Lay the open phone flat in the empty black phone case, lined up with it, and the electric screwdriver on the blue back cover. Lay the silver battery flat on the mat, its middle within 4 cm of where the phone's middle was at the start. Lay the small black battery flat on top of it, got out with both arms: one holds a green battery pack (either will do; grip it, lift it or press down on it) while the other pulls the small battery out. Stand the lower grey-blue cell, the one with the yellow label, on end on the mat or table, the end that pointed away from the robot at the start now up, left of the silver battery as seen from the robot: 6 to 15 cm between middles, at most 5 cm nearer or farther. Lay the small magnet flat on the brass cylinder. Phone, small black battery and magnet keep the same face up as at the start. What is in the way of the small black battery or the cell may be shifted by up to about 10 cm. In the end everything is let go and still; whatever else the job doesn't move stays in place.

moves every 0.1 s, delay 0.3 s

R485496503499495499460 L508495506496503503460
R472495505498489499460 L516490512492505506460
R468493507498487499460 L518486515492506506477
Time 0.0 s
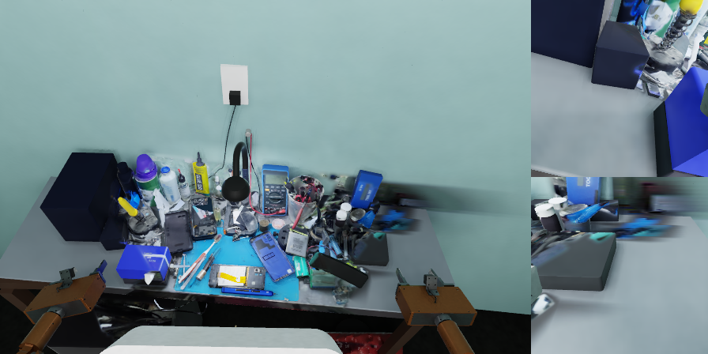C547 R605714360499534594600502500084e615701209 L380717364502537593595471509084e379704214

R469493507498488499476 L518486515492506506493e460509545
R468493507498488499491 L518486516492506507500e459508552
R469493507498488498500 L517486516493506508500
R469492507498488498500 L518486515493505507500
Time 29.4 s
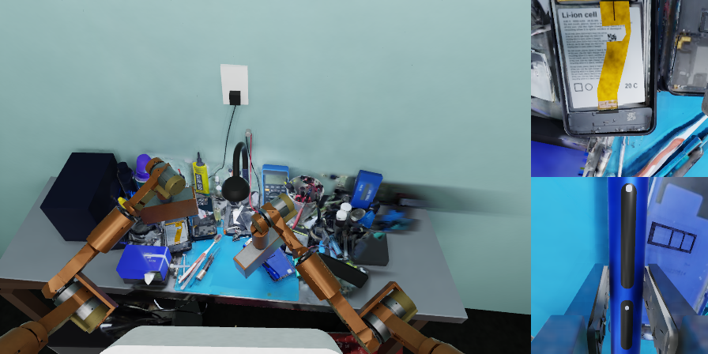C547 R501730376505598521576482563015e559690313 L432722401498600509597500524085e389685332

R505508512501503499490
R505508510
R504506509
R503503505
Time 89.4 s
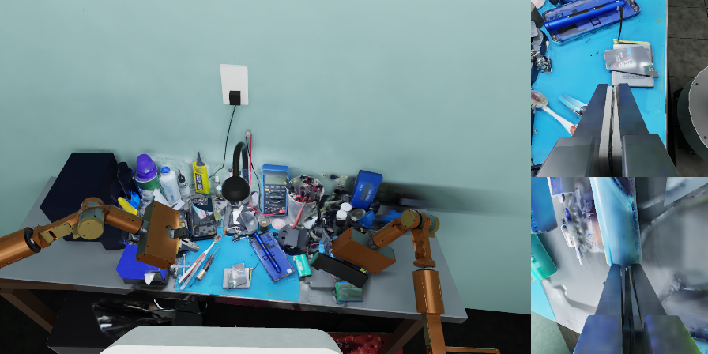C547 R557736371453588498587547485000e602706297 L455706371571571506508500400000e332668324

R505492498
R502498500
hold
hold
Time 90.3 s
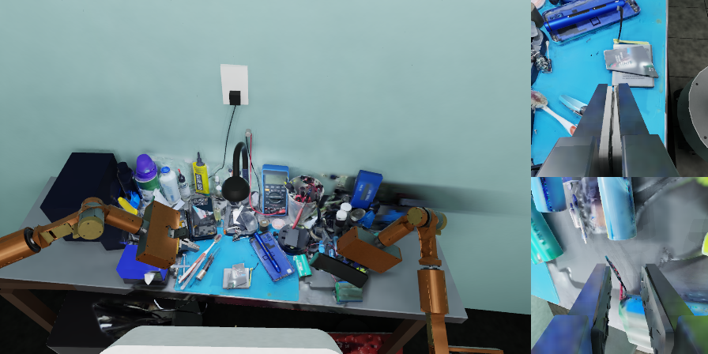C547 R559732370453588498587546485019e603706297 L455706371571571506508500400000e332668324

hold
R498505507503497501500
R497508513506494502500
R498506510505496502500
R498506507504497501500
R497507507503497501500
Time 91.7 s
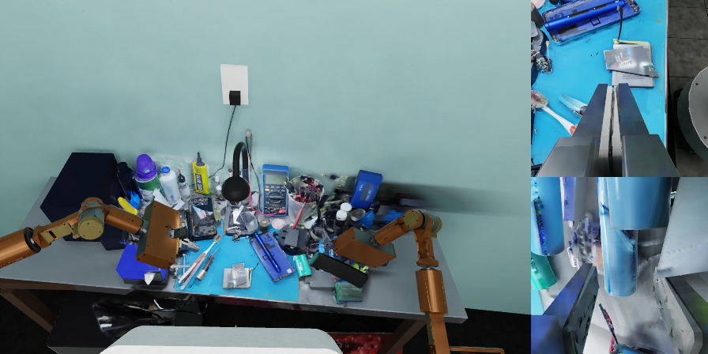C547 R557737376450587503587550497026e604706297 L455706371571571506508500400000e332668324

R499502500
R498502500
R499502500
hold
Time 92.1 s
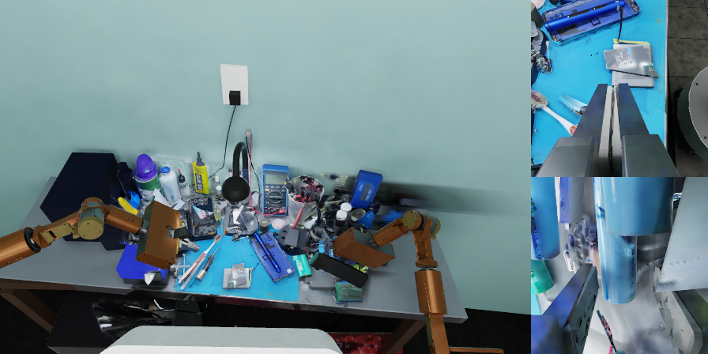C547 R557738376450587503587550497026e604706297 L455706371571571506508500400000e332668324

hold
hold
R500500500500499500493
R500500500500499500493
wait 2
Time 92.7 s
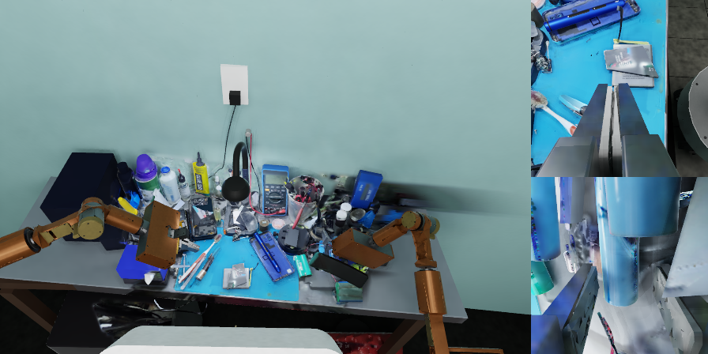C547 R557738376450586503586550497022e603706297 L455706371571571506508500400000e332668324

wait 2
R499501500
R499502500
R499502500
R499502500
hold
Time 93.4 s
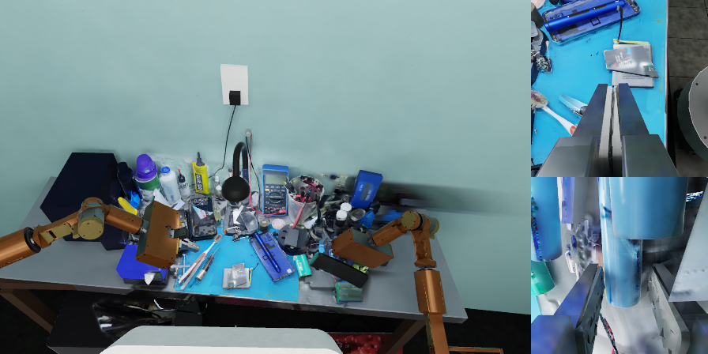C547 R556738376450586503586550498020e603706297 L455706371571571506508500400000e332668324

hold
hold
hold
R499501499500500500492
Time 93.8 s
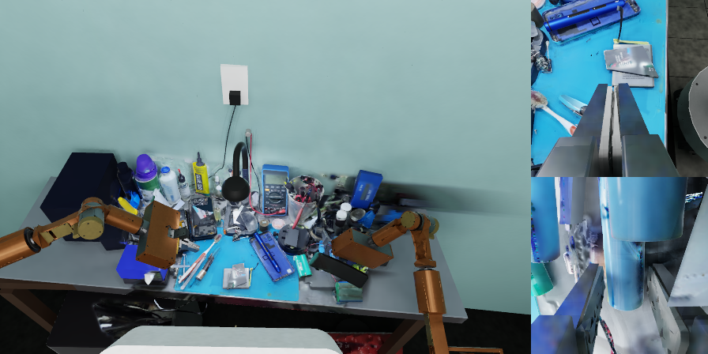C547 R556739376450586503586550497020e603706297 L455706371571571506508500400000e332668324

R499501499500500500492
R499500500500500500494
R500501500500500500494
R500501500500500500494
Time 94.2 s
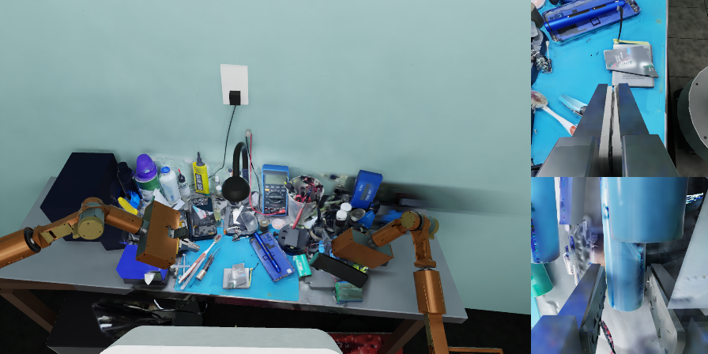C547 R556739377450586503586550498017e603706297 L455706371571571506508500400000e332668324

R500500500500500500504
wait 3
R499497494494500502500
R499494488487499503500
R499491488484499504500
R498490490484500504500
R498490491484499504500
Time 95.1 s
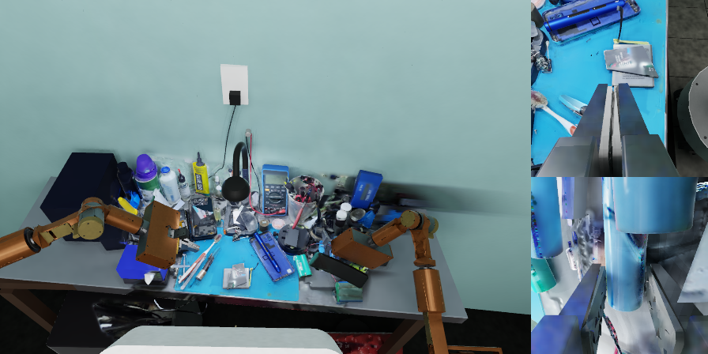C547 R555738374447585495585552494018e603705299 L455706371571571506508500400000e332668324

R498489492484499505500
R500486494486499504500
R501484495488497504500
R505479498494495503500
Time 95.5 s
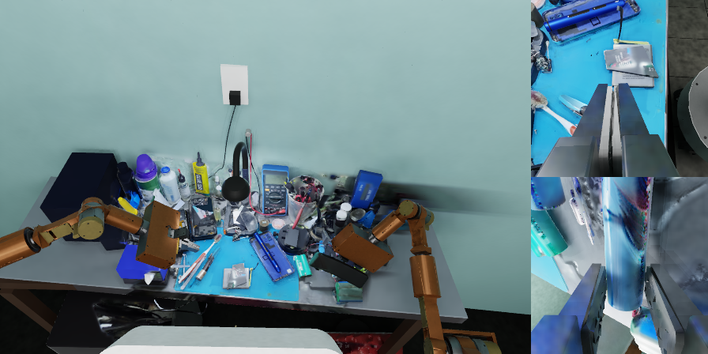C547 R554736369443579476582554483018e601702306 L455706371571571506508500400000e332668324

R508474501499494502500
R510473505505496500500
R511474508511499498500
R512476510515501497500
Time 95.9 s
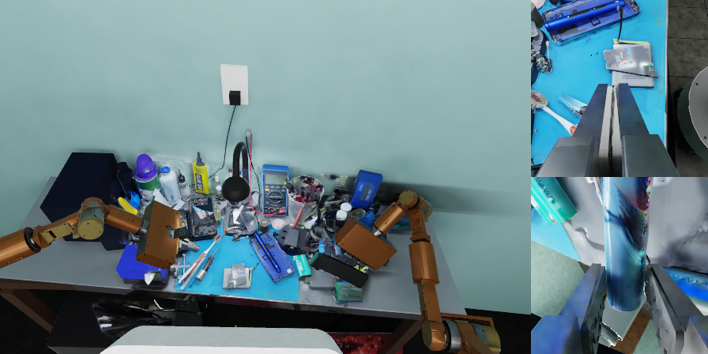C547 R557728367442572462581555480018e602697313 L455706371571571506508500400000e332668324

R513477511516502497500
R508487506509501498500
R502496502
hold
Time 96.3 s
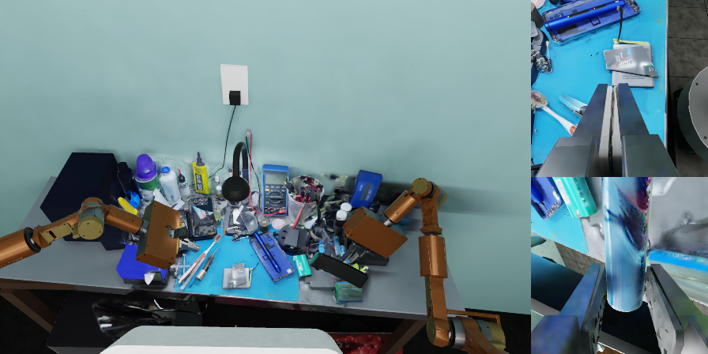C547 R562717371445580477584554491018e604696314 L455706371571571506508500400000e332668324

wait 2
R495492501508501497500 L500500500500501500540
R490485502515502493500 L500500500500501500540
R489484501517502491500 L500500500500500500526
R489484501517502491500
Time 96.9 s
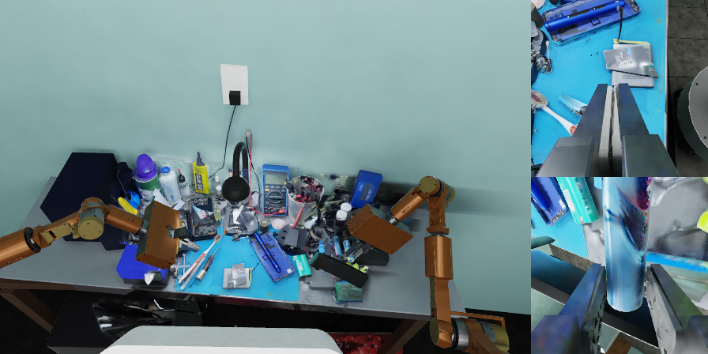C547 R563715372447582481584553493018e605697313 L455706371571570505507500400007e332668324

R489483501517501491500
R488483502517501491500
R488484502517502491500
R488485501517502492500
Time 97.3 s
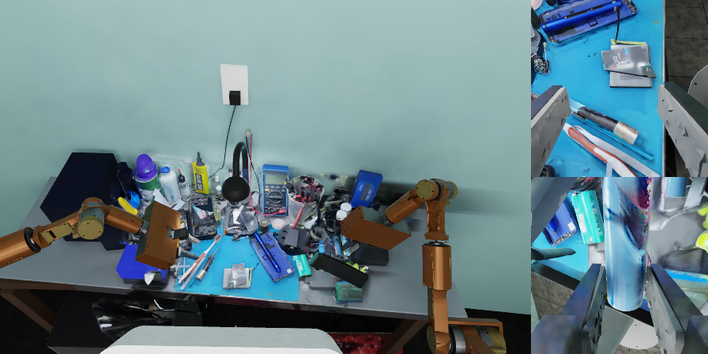C547 R558707373459591506591541503018e603699310 L455706370571570505507500400041e332668324

R487487500517501492500
R487489500517502491500
R479492499518501493500
R471493497518499495500
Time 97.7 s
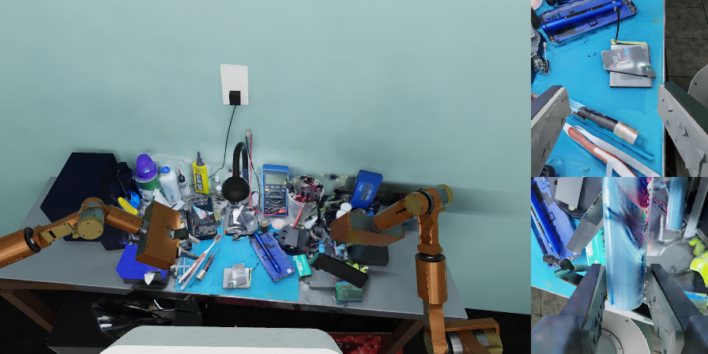C547 R553701374472591530596527509017e601701308 L455706370571570505507500400041e332668324

R467500494516498496500
R466506494515498497500
R471507494512498498500
R471507494512497499500
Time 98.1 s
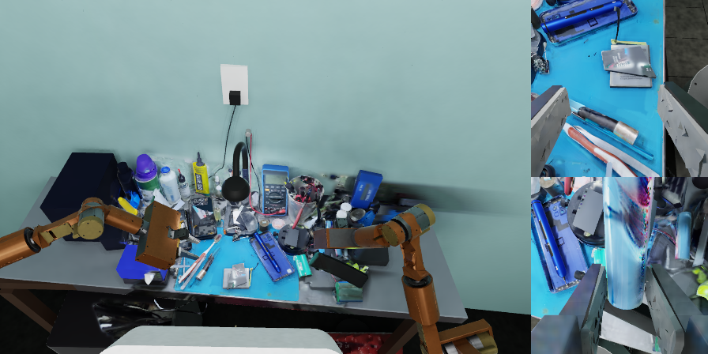C547 R542699373480583552598515514018e599704303 L455706370571570505507500400041e332668324

R468507494514497499500
R471508493512498498500
R471508494512498498500 L499500498499498505500
R469508494513498498500 L499500497498497511500
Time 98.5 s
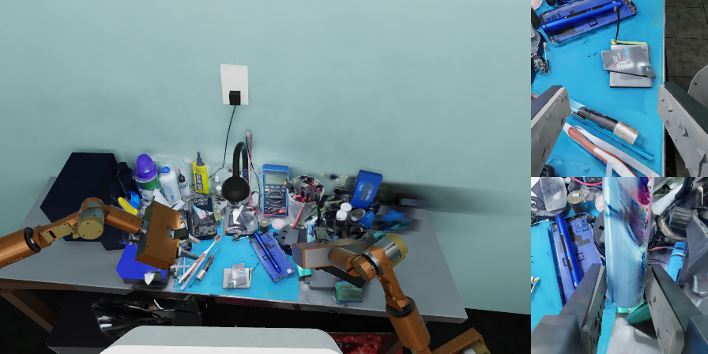C547 R529702371480571567598509520018e597708295 L455706370571570505507500400041e333668324

R472509494512498498500e492507479 L500498498499497511500
R472510494511498500500e492507477 L500498498499497510500
R469513494510498502500 L500499497498497511500
R469514493509497501500 L500498498498497511500
